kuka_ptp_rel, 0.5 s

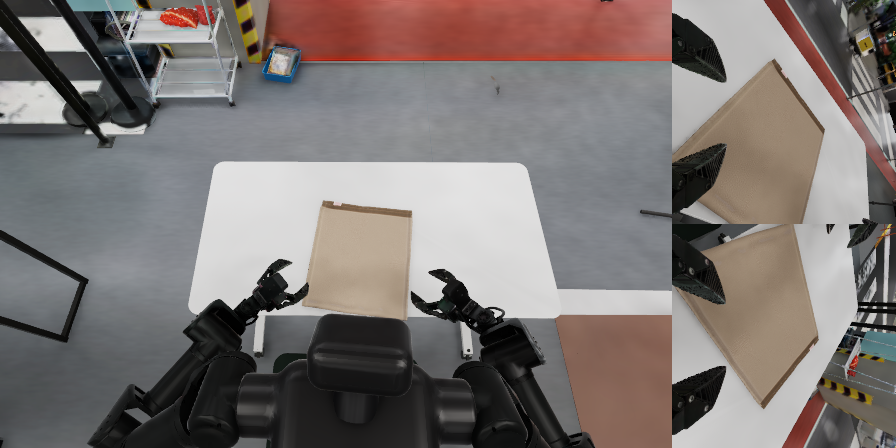R joints 38 -39 -12 -141 -12 32 29, 353 -201 121, 62 53 -58, 72 -67 16, 74. L joints 29 49 -3 -141 14 34 -13, 374 158 112, 66 -50 -56, -71 -65 -26, 74. Camera -16 21 1228, 45 3 -89, 4 -100 -1

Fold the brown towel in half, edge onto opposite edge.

R: PTP_REL {A1 -8.84, A2 -12.59, A3 10.05, A4 -2.70, A5 1.02, A6 11.46, A7 4.48}
R: GRIP(64.2)
L: PTP_REL {A1 -14.15, A2 10.13, A3 -10.21, A4 -0.10, A5 -0.58, A6 8.63, A7 -14.10}
L: GRIP(63.4)
